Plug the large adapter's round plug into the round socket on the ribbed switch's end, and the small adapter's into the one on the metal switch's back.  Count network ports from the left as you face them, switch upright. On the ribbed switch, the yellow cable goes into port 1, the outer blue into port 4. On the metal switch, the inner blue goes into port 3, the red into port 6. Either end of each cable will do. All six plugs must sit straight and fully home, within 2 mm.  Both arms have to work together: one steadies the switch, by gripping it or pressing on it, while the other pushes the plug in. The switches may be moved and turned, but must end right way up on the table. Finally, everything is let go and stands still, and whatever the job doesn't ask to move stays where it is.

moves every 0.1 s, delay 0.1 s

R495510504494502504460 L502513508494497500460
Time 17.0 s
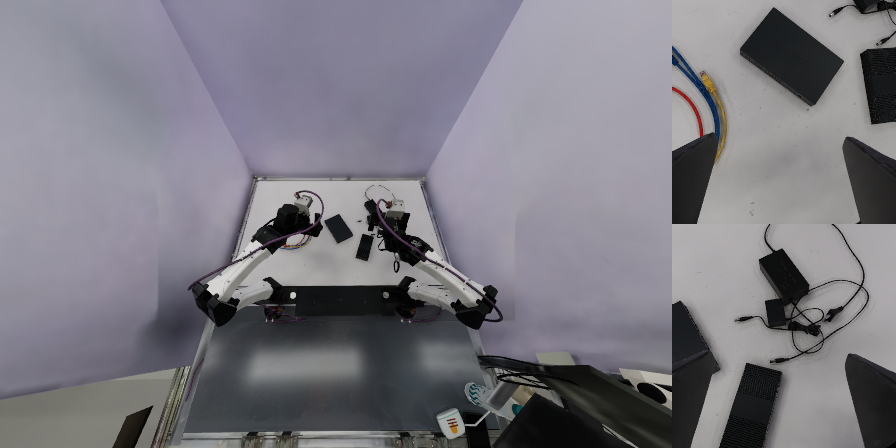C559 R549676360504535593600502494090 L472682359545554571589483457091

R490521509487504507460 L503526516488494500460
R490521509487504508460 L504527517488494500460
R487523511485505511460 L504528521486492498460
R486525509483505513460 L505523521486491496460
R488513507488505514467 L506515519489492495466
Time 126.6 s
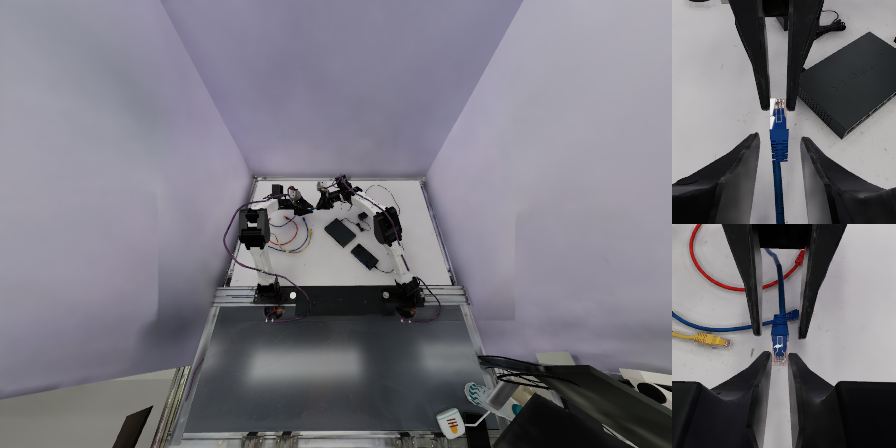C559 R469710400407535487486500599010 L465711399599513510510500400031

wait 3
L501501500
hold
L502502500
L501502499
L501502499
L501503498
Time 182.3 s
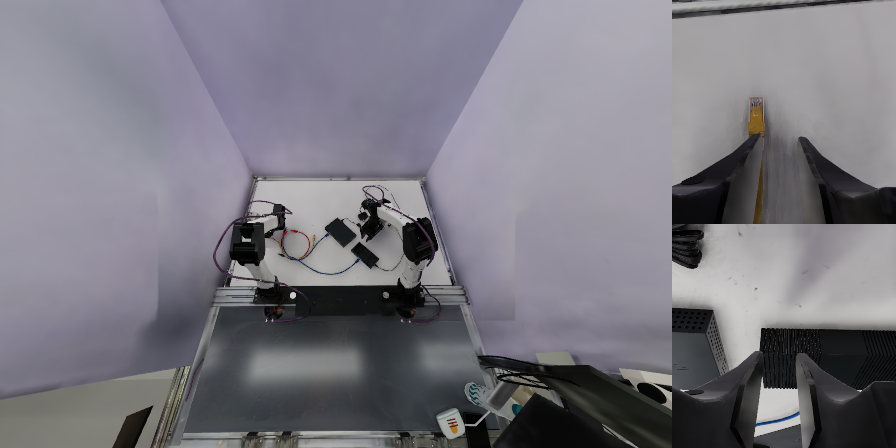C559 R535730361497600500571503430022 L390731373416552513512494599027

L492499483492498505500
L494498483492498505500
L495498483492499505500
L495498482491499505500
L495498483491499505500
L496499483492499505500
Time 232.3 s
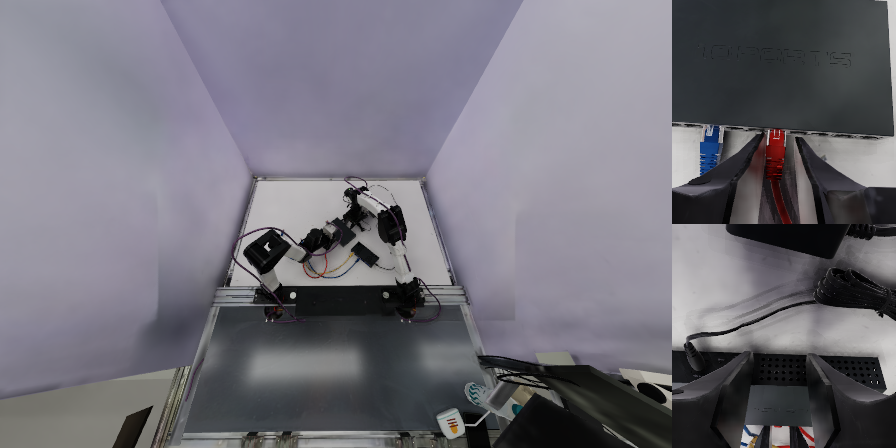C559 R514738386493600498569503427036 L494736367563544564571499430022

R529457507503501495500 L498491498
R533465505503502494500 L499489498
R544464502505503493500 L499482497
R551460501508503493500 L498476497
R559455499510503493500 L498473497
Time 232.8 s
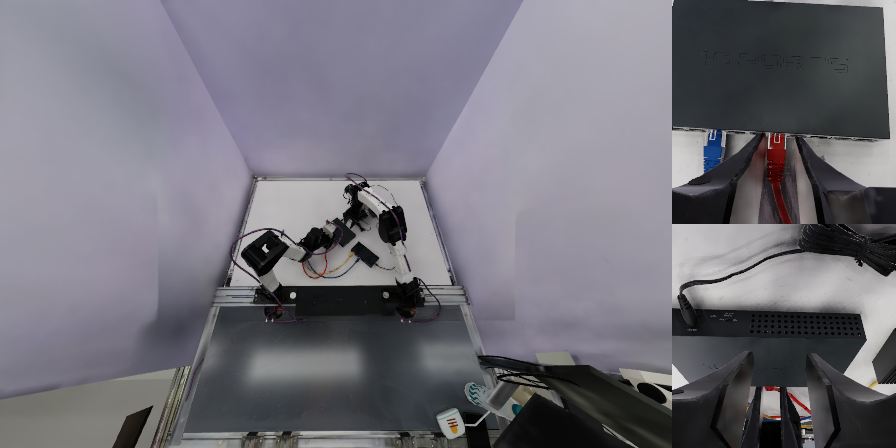C559 R515729382491599492571501429036 L494734367563544564571499430022

R555461503510503493500 L497478497
R561461498509503492500 L487474495497498502500
R568461492508503492500 L476469493494496505500
R578458482507503491500 L456462494490492507500
R566463491508503492500 L461470497492492506500
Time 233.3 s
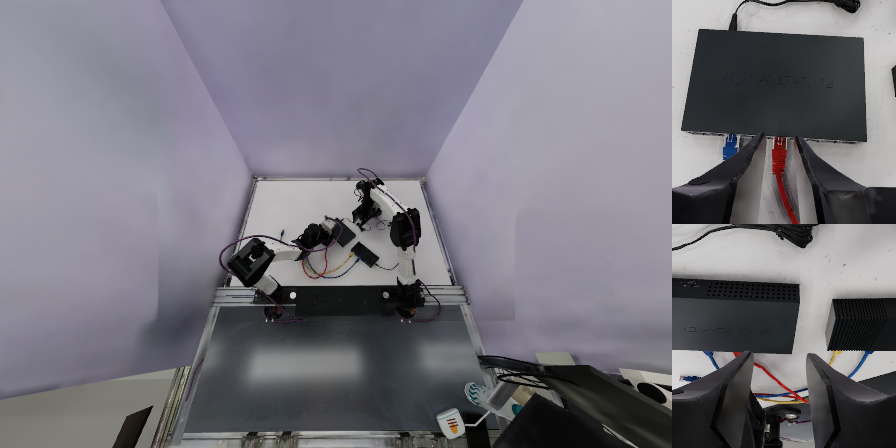C559 R527717376489599493570503429036 L493721367563543565572500431022

R566460489508502492500 L449480495488490509500
R550476496507501491500 L451498488483491512500
R542488498504501490500 L446498488482490512500
R534494503505502490500 L448488489485490510500
R530497507505502490500 L461493487488494508500
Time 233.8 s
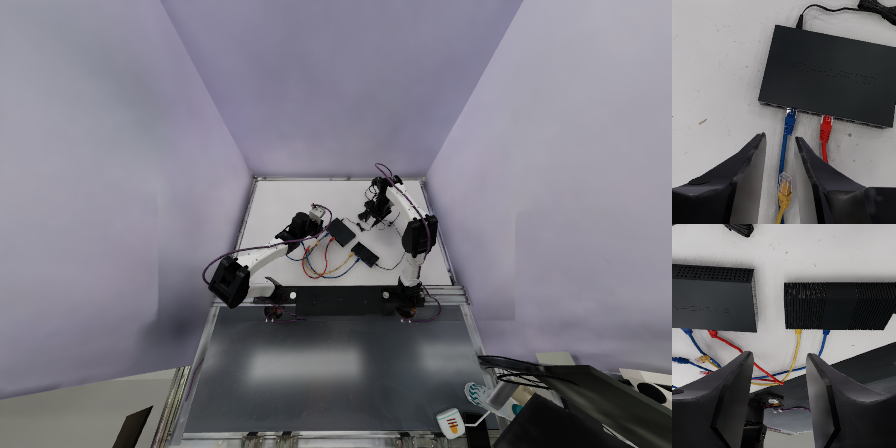C559 R539706371488599496570505429036 L477708371550550570582499442022

R529497508506503490500 L462495486487495508500
R529497509506503490500 L461495485486495509500
R527497508506503491500 L457490487487494509500
R522497507506502491500 L465488487490496507500
R515498505505501493500 L469491485490497506500
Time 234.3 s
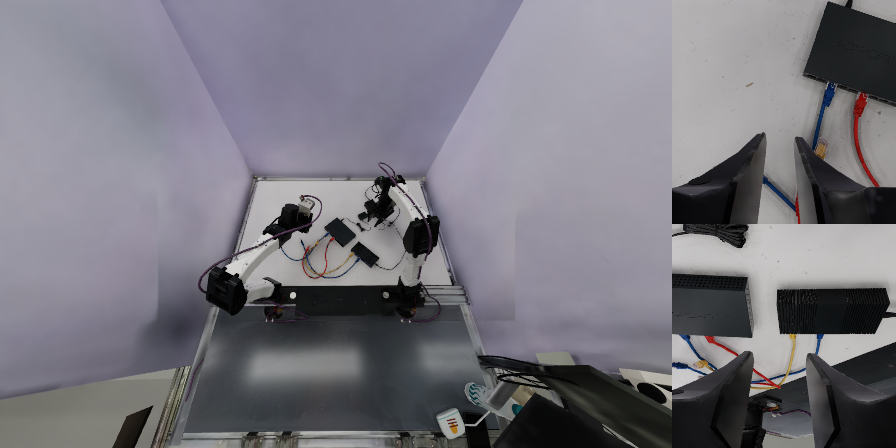C559 R543705371490599497569505428036 L463700371538560570588500453022

R509501505503500494500 L473496484490498505500
R505503504502500496500 L475496486490498505500
R503503504 L478496487492499504500
R500503503 L483497487493500504500
R499502502 L485500487493500503500
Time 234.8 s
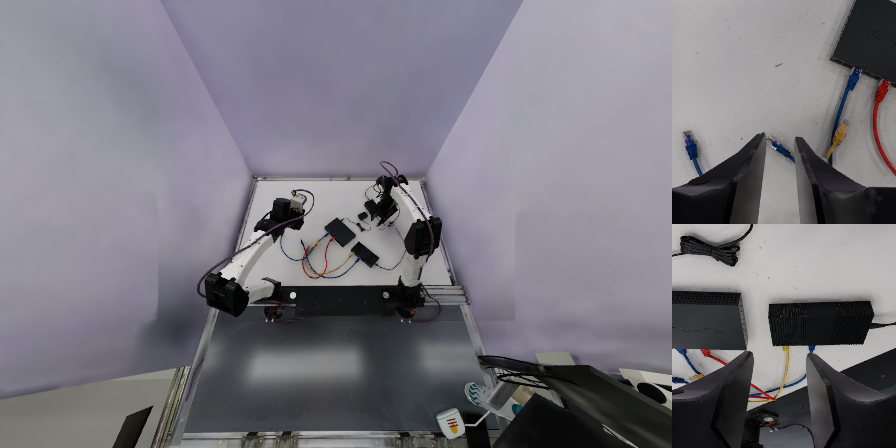C559 R547704372496600500569503428036 L454695371531565569591501458022

R498502501 L487500488493500503500
R498502501 L488499489494500502500
R498502500 L488499490494500502500
R499502500 L489501490494500502500
R499502500 L491503490494501502500
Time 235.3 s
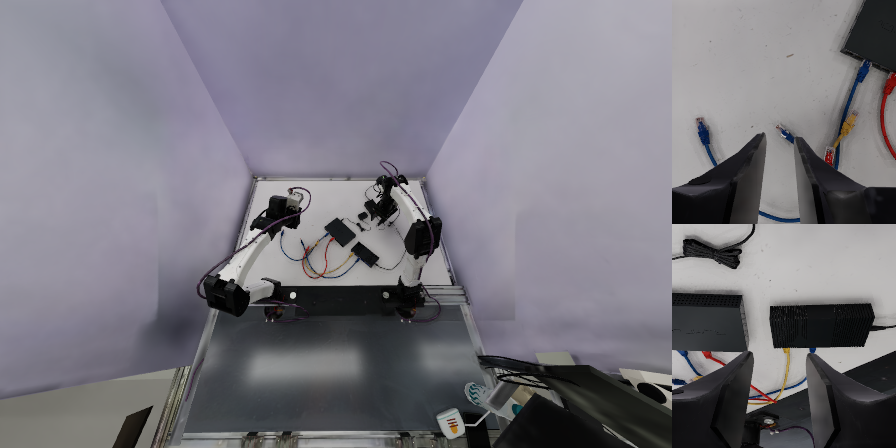C559 R547704372497600501569503428036 L451693370528568568592502461022

L494504491495502502500
R499501499 L496506491495502501500
R499501499 L497506492496502501500
L497506492496502501500
R499501499 L497506492496502501500
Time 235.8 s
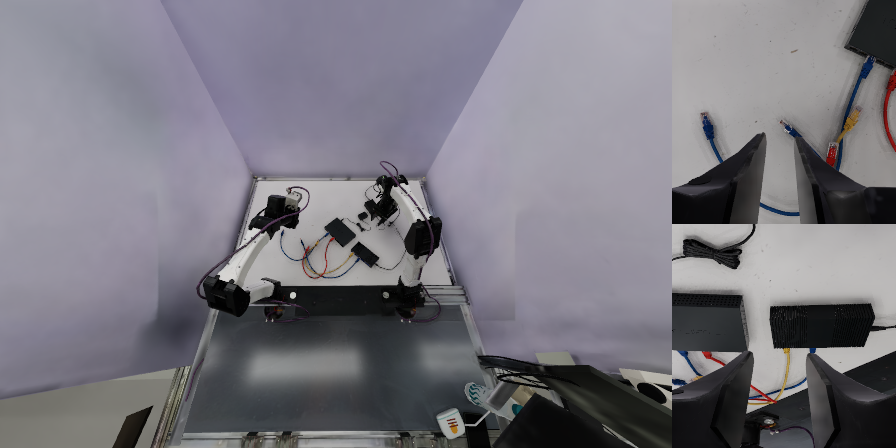C559 R547705372497600501569503428036 L449693370527569567592502461022

R499501500 L497505493496502501500
L498503495
L500502497
hold
hold
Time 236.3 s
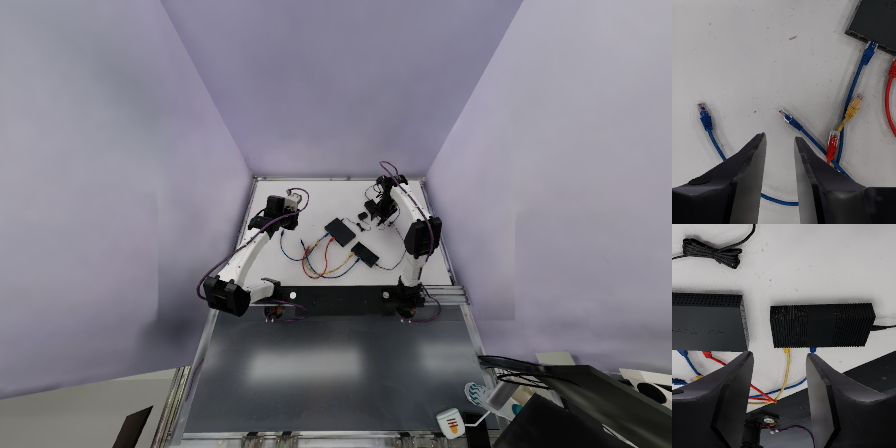C559 R546705372496600501569503428036 L449694368527572564591501459022

hold
hold
hold
hold
hold
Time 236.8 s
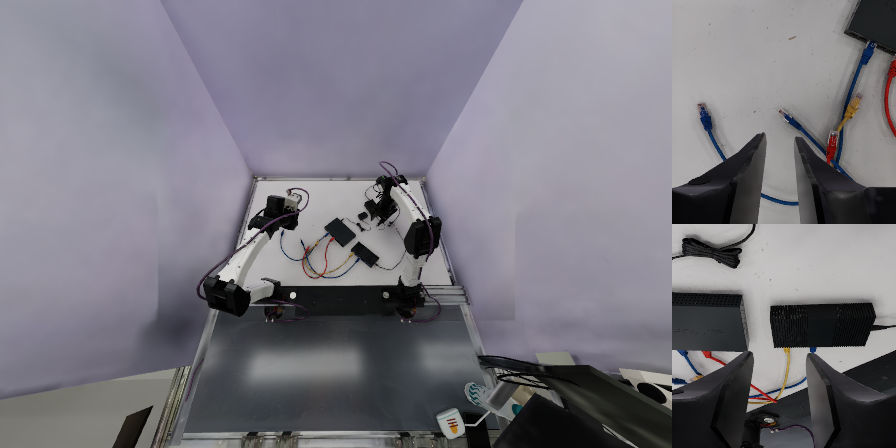C559 R546705372496600501569503428036 L449694368528572564591501459022

hold
hold
hold
hold
hold
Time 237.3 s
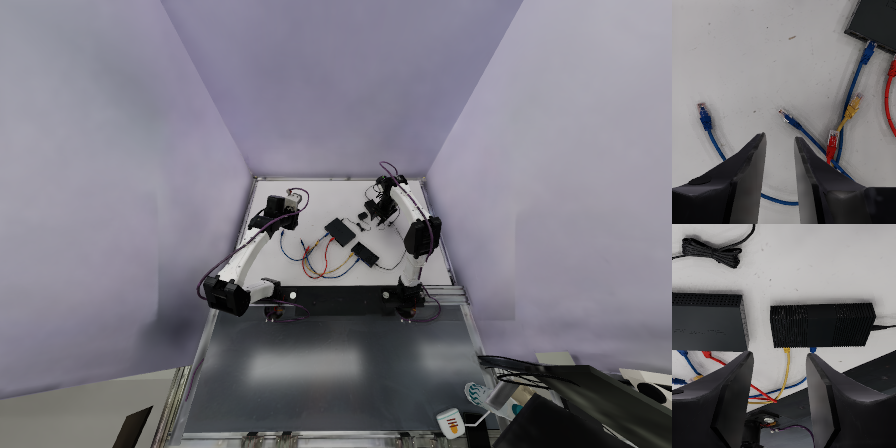C559 R546705372496600500569503428036 L449694368528572564591501459022

hold
hold
hold
hold
hold
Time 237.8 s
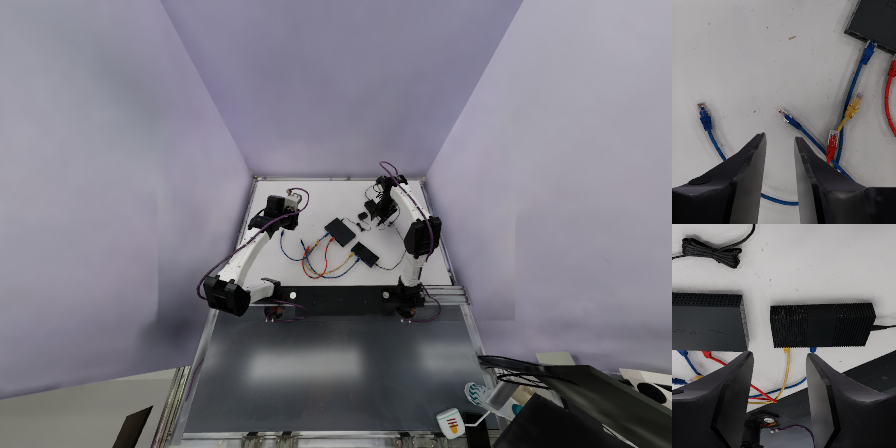C559 R546705372496600500569503428036 L449694368528572564591501459022

done
